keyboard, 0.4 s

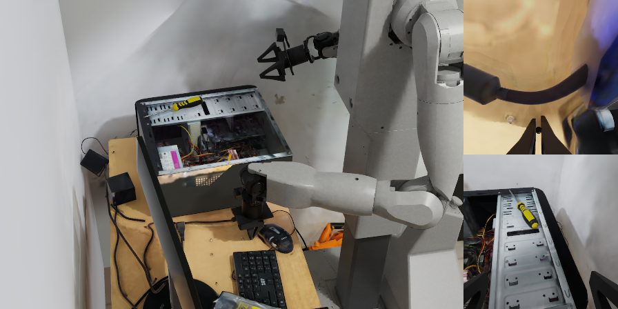R 97 1102 1856, -94 35 -4, -5 -1 100, 89. L 56 1366 1373, -1 100 1, 95 0 32, 5. Camera 1378, 0 62 79, 100 0 0

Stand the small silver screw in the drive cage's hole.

R> x1 L> s1 x5
